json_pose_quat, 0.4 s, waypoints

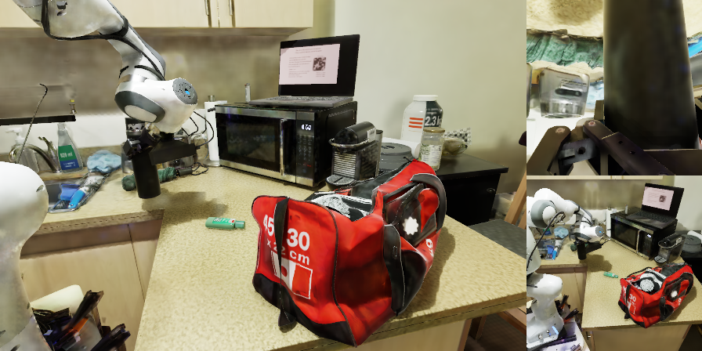R 401 431 193, -10 82 -57, -99 -11 1, 74. Camera 89 -506 427, 62 70 -34, 74 -67 -3
{"arm": {"position": [0.401, 0.431, 0.193], "rotation": [0.305, -0.657, 0.595, 0.349], "gripper": 0.074}}

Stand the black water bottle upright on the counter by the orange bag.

{"arm": {"position": [0.412, 0.249, 0.202], "rotation": [0.376, -0.538, 0.695, 0.294], "gripper": 0.034}}
